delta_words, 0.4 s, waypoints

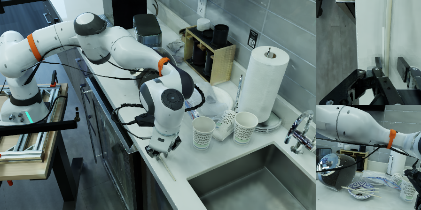R 16 905 757, -9 98 19, 91 0 42, 32. Camera 921, 0 65 76, 100 0 0

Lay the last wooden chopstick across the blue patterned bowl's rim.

R left 1 down 6 away 1 tipaway 0 close 1
